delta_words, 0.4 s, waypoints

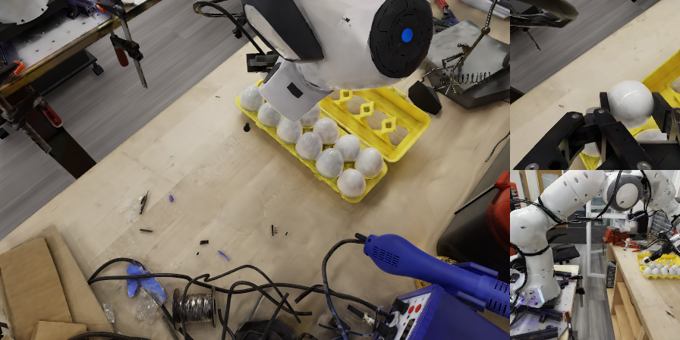R 34 459 440, -27 74 62, 96 16 22, 45. Camera 554, 0 89 45, 100 -1 0

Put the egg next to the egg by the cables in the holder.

R left 2 down 26 near 2 cw 3 close 39
